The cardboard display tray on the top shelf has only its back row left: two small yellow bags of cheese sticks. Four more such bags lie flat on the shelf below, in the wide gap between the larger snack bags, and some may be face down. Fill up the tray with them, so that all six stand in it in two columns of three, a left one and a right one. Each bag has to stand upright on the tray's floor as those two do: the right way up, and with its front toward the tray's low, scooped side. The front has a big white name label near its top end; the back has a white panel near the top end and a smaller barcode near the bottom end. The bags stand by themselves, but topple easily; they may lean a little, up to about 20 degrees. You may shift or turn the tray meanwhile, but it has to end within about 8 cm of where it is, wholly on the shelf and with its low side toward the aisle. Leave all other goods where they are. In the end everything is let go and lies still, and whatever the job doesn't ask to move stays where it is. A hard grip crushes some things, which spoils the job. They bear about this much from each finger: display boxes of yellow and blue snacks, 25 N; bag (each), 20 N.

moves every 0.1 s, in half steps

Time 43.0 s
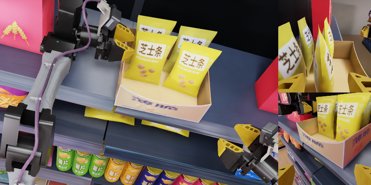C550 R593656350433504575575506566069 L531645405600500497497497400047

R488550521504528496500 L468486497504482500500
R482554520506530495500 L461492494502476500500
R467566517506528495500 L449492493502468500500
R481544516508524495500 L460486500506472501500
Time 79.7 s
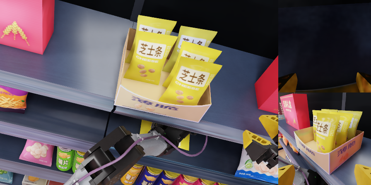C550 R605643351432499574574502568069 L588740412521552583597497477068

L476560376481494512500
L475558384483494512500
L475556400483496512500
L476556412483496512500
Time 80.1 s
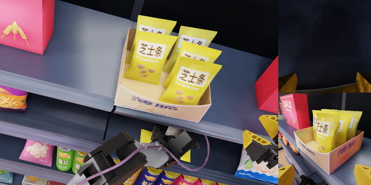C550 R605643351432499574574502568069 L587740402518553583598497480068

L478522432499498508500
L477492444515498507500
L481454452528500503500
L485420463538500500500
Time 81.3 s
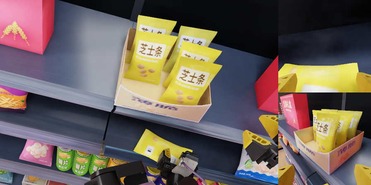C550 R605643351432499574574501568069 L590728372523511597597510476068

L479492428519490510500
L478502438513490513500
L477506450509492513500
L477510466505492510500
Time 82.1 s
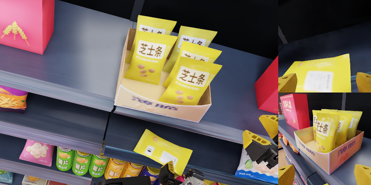C550 R605643351432499574574501568069 L591727361520504598595523480068

L481528472504496520500
L481526474504496518500
L482524476504496518500
L482520480512498559500
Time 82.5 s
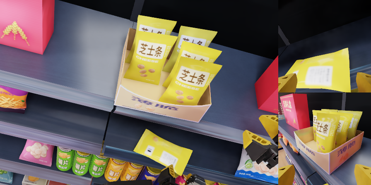C550 R605643351432499574574501568069 L591729358519504598592533480068

L482516484519500601500
L483514486527502634500
L483514488528502652500
L483514488531504660500
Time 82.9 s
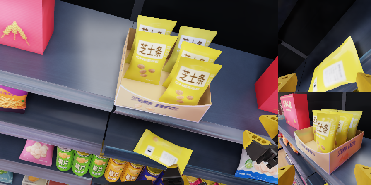C550 R605643351432499574574501568069 L591729358519504598557581486068

L483516486532504666500
L483516486523502622500
L483516486513500577500
L483516486508500539500
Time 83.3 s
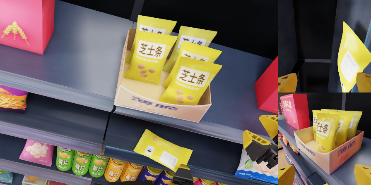C550 R605643351432499574574501568069 L591729358519504598506600495068

L483516488504498522500
L483516486501498512500
L485516485501498506500
L487512489
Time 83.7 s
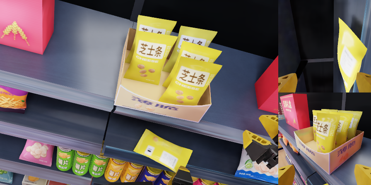C550 R605643351432499574574501568069 L589730357519504598498600496068

L491506495
L494500499
hold
hold
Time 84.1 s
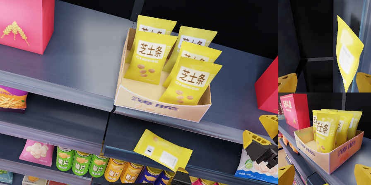C550 R605643351432499574574501568069 L588731356518504598498600497068

hold
hold
L493526509500516500500
L483552516500530500500
L480574522500544500500
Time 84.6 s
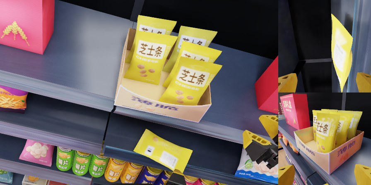C550 R605643351432499574574501568069 L585737356524505597496600496068

L485576530500552498500
L512540541501542494500
L539506547503530488500
L559478549505522486500
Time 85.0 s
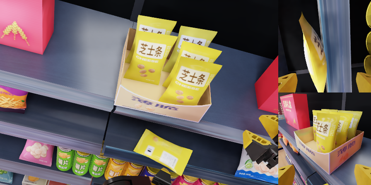C550 R605643351432499574574501568069 L581748363537508593493600494068

L565466554505516487500
L555466551503512492495
L542476544502510498495
L531490527500510504495
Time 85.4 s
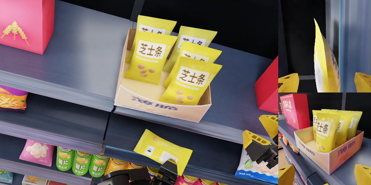C550 R605643351432499574574501568069 L587744370540504592499600496064

L526496516500508504495
L523496510500508504495
L521494510500506502495
L521494510500506502495
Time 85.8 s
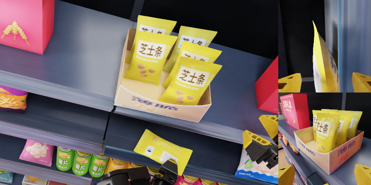C550 R605643351432499574574502568069 L587744371541505591498600496058

L519494510500506502495
L515494509
L507498505
L504498504
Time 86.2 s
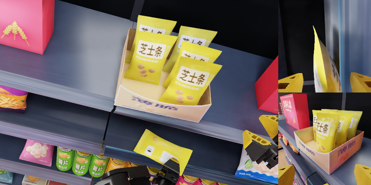C550 R605643351432499574574502568069 L590744372543505590497600496053

L504496502
L505486508502500498495
L507478515502498498495
L505480514500498498495
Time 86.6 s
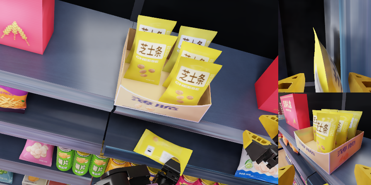C550 R605643351432499574574502568069 L591744373543505590496600496048

L503482510500500498495
L500484502500500498495
L502480500502500496495
L502480500502500496495
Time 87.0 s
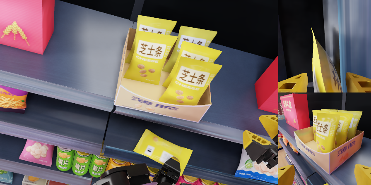C550 R605643351432499574574502568069 L591744374543506590495600495041

L502478500502500496495
L502478500502500496495
L500480500502500496495
L500480500502500496495
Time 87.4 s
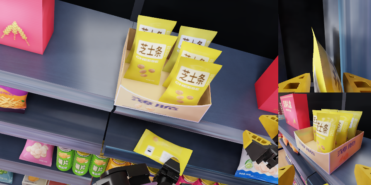C550 R605643351432499574574502568069 L591744374543506590495600495034

L500482500502500496495
L500486500
L498492498
hold
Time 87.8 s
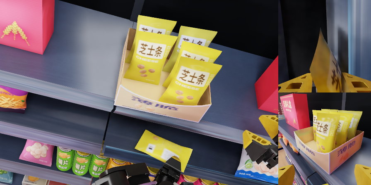C550 R605643351432499574574502568069 L591741374543505590497600496031

hold
L498502498
L498502498500500500495
L498502498500500500495
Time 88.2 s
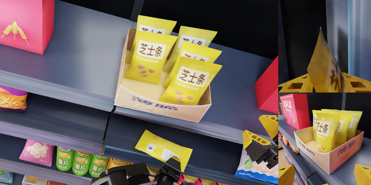C550 R605643351432499574574502568069 L591742374543505590497600496028

L498500498500500500495
L500500500500500498495
L500498500500500498495
L500498500500500498495
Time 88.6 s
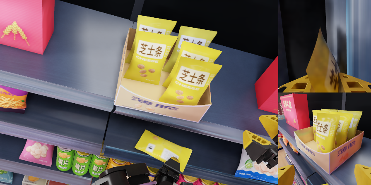C550 R605643351432499574574502568069 L591742374543505590496600496022

L500498500500500498495
L500498500500500498495
L502498500500500498495
L500498500500500498495
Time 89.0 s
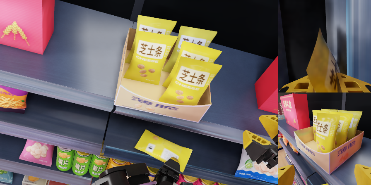C550 R605643351432499574574502568069 L591742374543505590496600496018

L500498500500500498495
L500498500500500498495
L497478494498500496507
L495458488493502493500
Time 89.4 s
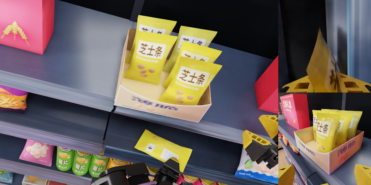C550 R605643351432499574574502568069 L590741373543505590497600495018

L490424479487506487500
L489402473483508486500
L480408458474514480500
L471428446466518479500
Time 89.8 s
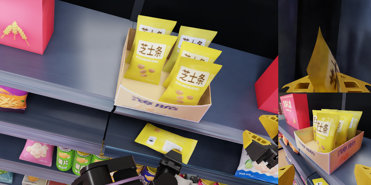C550 R605643351432499574574502568069 L586720370547504588511599489018

L464464437458522480500
L462488435454524480500
L460498437454524480500
L460500437452524478500
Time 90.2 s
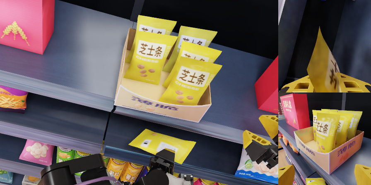C550 R605643351432499574574502568069 L577710361557511581525592470018

L458494442454526476500
L459488448453526474500
L456486456454526476500
L455486466452524476500
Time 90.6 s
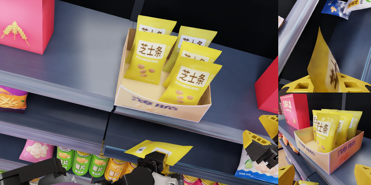C550 R605643351432499574574502568069 L569701353569513571536579450018

L450486477452524478500
L450488481450526479500
L450490485450528481500
L453490486448528481500
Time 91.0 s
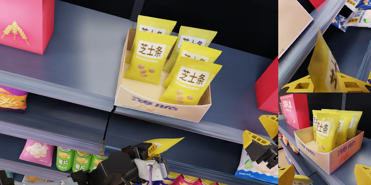C550 R605643351432499574574502568069 L558690353578510562545561434018

L455492486448530481500
L457490488448532481500
L457486488448534479500
L459480488448536477500
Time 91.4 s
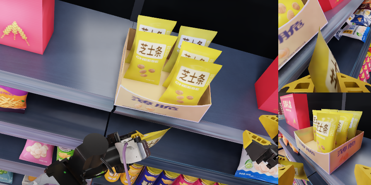C550 R605643351432499574574502568069 L547683355585509553546539420018

L458468486447536475500
L460452486449538471500
L460438486451538468500
L461428488453538466500
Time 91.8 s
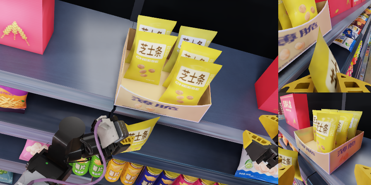C550 R605643351432499574574502568069 L537677357591504542541513410018

L478446484466532477500
L498466480477524486500
L510478483489518493500
L509480491496512496500
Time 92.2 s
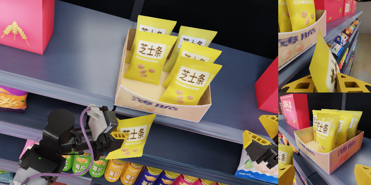C550 R605643351432499574574502568069 L535674355594502533533499406018

L508480497500508498500
L506480501
L505484506
L505496508
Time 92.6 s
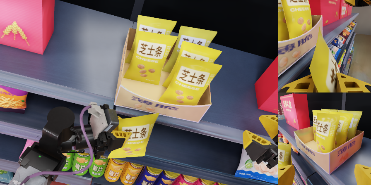C550 R605643351432499574574502568069 L535671354595500530530500405018

L503506508
L503508506
L500504502
hold
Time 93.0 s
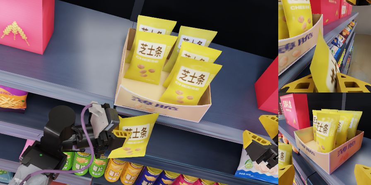C550 R605643351432499574574502568069 L536671355595501530530499405018

hold
L501476506500502500500
L501452510500504500500
L499410514500510500500
L499392516496516500500
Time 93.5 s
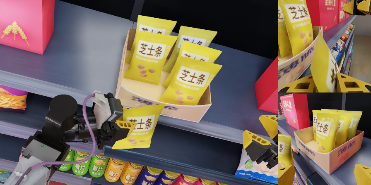C550 R605643351432499574574502568069 L536659357596497527527503404018

L498388518490518503500
L500396518486520505500
L499404516480522506500
L499406516478522506500
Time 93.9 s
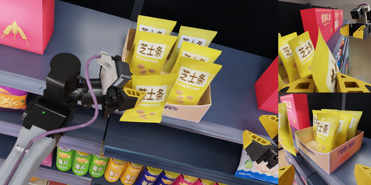C550 R605643351432499574574502568069 L536634361598495518518508402018

L501414528478524506500
L504418540476524506500
L506454560476522506500
L509488573474518506500
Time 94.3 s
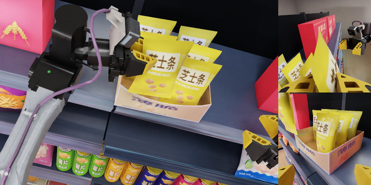C550 R605643351432499574574502568069 L537616368600495507507510401018

L507514576473516509500
L508522584476514506500
L508524584478514506500
L507526580482512506500
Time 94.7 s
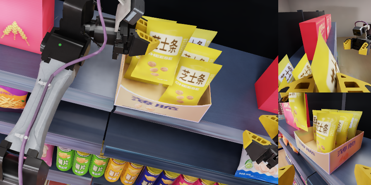C550 R605643351432499574574502568069 L539615382600497499500506400018

L506554562482512506500
L502584542482512506500
L500586526482510506500
L498592518488508505500
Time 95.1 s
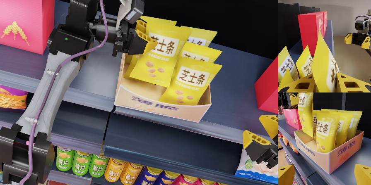C550 R605643351432499574574502568069 L541624388600499493493500400018

L495582509494506503500
L494582505496504502500
L494550497
L491524485508502499500
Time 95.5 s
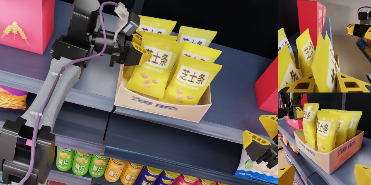C550 R605643351432499574574502568069 L541637391600500491491494401018

L488516481510502499500
L488524481506500499500
L489526487
L489526489
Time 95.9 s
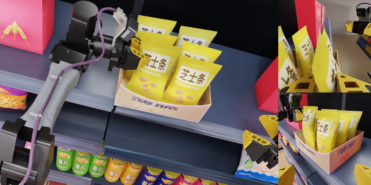C550 R605643351432499574574502568069 L541640390600500491491496401018

L489518489
L491516489
L491516487
L491514487
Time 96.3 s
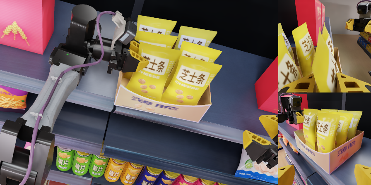C550 R605643351432499574574502568069 L541643390600500491491497400018

L491512487
L491510487
L491508487500500502514
L491504487500500502512
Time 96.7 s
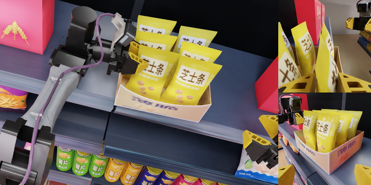C550 R605643351432499574574502568069 L541644390600500491491499400026

L491504487498500502525
L491502489496500500518
L491500489496498500510
L491500489
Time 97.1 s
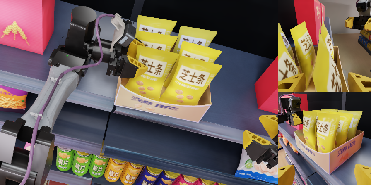C550 R605643351432499574574502568069 L540643390600500491491500400047

L493504491
L495506494
L498512500494500501500
L500512504494500501500
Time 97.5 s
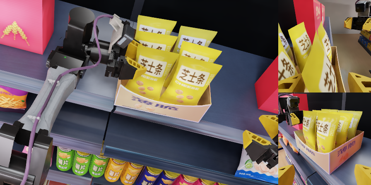C550 R605643351432499574574502568069 L540643388600500491491499400048

L500506502
hold
hold
hold
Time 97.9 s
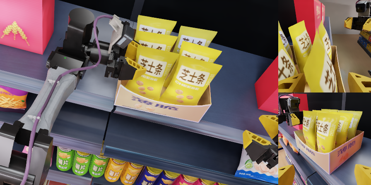C550 R605643351432499574574502568069 L540644388600500491491498400048

hold
L492500503500498500500
L482498504500496500500
L458494506500486500500
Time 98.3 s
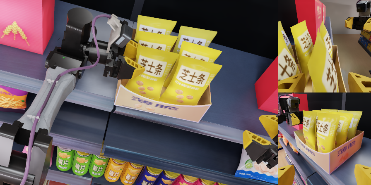C550 R605643351432499574574502568069 L538644389600500493493498400048

L440490506500478500500
L425484491502468500500
L420480481502458500500
L446484483502468502500
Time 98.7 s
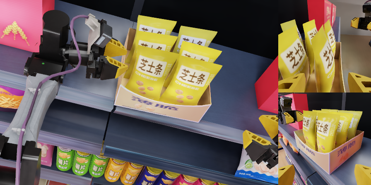C550 R605643351432499574574502568069 L525642387600500507507499400048

L455492474500466502509
L457506468496464500509
L454520464492462501500
L448510459496460500507
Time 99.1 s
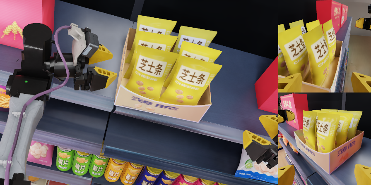C550 R605643351432499574574502568069 L518641378597500522522500403058

L450504458498460500507
L452510462494462501500
L466512481494470501500
L471514491492474501506
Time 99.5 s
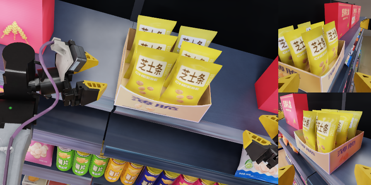C550 R605643351432499574574502568069 L512639369593499537537503407064

L472520497490476499506
L472522497490476499500
L475516494492480501500
L480512496492482501500
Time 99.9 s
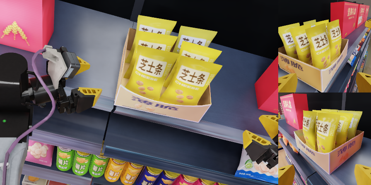C550 R605643351432499574574502568069 L508640366589499545545501411068

L482514500492484501500
L482518502492486499500
L482518502492486501500
L482514500494486501500
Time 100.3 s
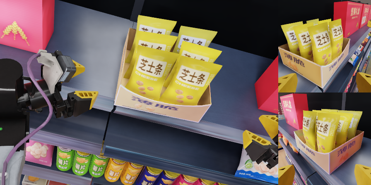C550 R605643351432499574574502568069 L506641364587499549549500413068

L486512501494488501500
L490512505494490501500
L493514511494492501500
L493514515494492501500
